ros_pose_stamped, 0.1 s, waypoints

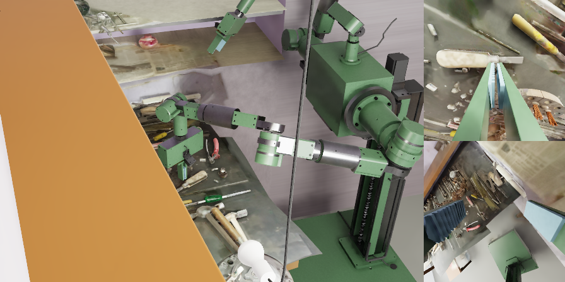R 342 -396 280, 56 -1 -83, -53 -77 -35, 86. L 575 43 56, 0 0 -100, 87 50 0, 4. Camera 860 1476 1220, -21 -79 -58, -97 26 0
right_pose: {position: {x: 0.3422, y: -0.3958, z: 0.2795}, orientation: {x: -0.899, y: 0.324, z: -0.280, w: 0.093}}
right_gripper: {position: 0.0860}
left_pose: {position: {x: 0.5745, y: 0.0434, z: 0.0564}, orientation: {x: -0.502, y: -0.865, z: -0.001, w: 0.003}}
left_gripper: {position: 0.0040}

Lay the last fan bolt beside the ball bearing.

right_pose: {position: {x: 0.3421, y: -0.3958, z: 0.2794}, orientation: {x: -0.899, y: 0.324, z: -0.280, w: 0.093}}
left_pose: {position: {x: 0.4965, y: 0.0377, z: 0.0512}, orientation: {x: -0.507, y: -0.862, z: -0.003, w: 0.002}}
left_gripper: {position: 0.0000}
